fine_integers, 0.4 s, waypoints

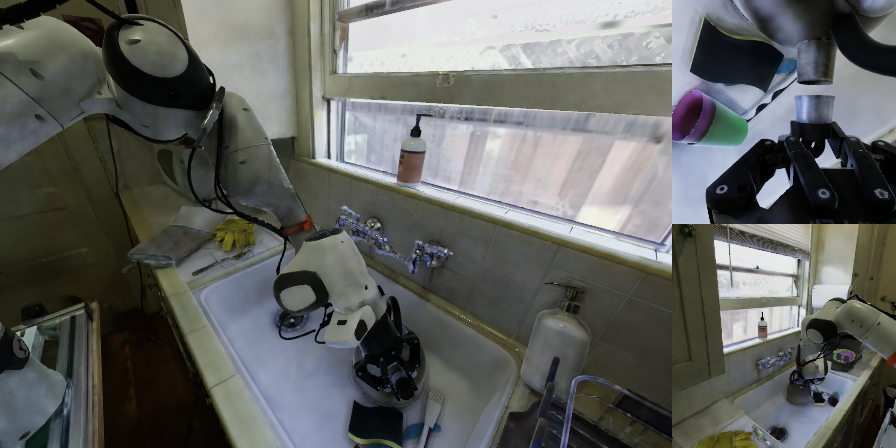R 530 -339 -8, 16 -53 -83, 84 -36 40, 35. Camera 236 -464 501, 58 67 -46, 76 -65 2
52955,-33941,-840,22057,13115,-1830,3503

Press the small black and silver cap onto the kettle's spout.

53002,-34049,-948,22074,13081,-1828,22
